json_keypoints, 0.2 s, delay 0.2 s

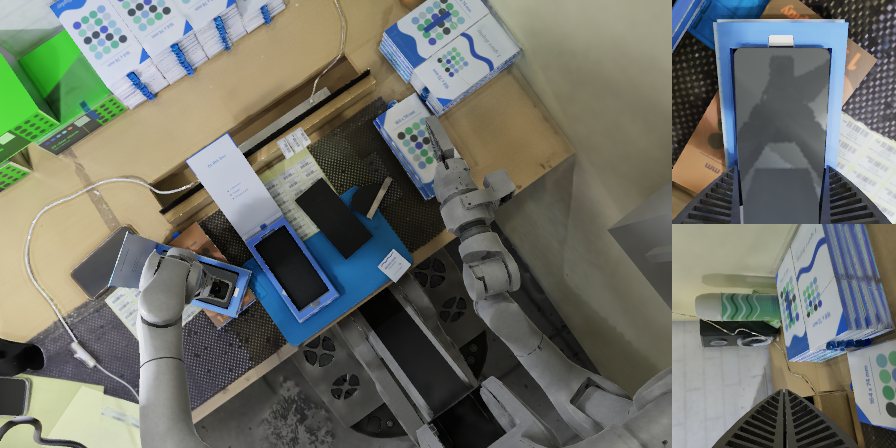R 571 -272 180, 88 -32 -35, -32 12 -94, 0. L 617 308 58, 14 12 -98, -62 78 0, 69. Camera 393 86 1403, 10 -7 -99, -57 -82 0
{"right": {"points": [465.1, -234.0, 221.0, 574.3, -273.3, 188.9, 567.8, -270.9, 170.2]}, "left": {"points": [600.1, 293.6, 175.5, 589.9, 342.8, 57.8, 645.1, 273.2, 57.5]}}

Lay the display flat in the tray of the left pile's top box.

{"right": {"points": [465.2, -233.8, 221.0, 574.4, -273.1, 188.8, 567.9, -270.7, 170.1]}, "left": {"points": [602.4, 295.4, 169.7, 592.7, 343.3, 52.0, 646.3, 276.6, 51.6]}}
